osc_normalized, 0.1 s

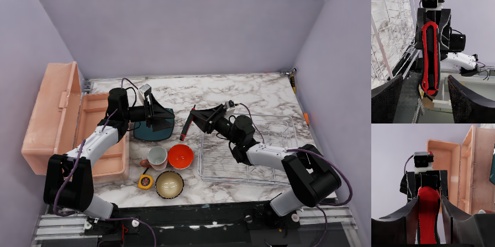R 334 -21 244, 68 72 9, 6 7 -100, 32. L 312 70 251, 20 -97 -14, -9 -16 98, 66. Camera -154 17 924, 55 -1 -84, -3 -100 -1

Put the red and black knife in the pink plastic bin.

[0.000, 0.000, 0.000, 0.000, 0.000, 0.000, 1.00, -0.006, -0.017, -0.001, -0.028, 0.025, -0.025, -0.48]
